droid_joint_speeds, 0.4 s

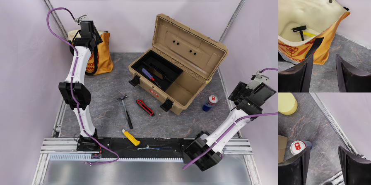R joints -51 52 60 -46 -14 -11, 199 -476 250, 69 -42 -59, -52 -85 -1, 56. L joints -3 116 123 -39 -17 -22, 561 312 300, 83 25 -49, 38 -91 17, 40. Camera -166 9 954, 49 3 -87, 1 -100 -3

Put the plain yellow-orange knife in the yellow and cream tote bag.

[0.00, 0.00, 0.00, 0.00, 0.00, 0.00, 0.31, -0.13, -0.28, -0.32, -0.19, -0.10, -0.19, 0.44]
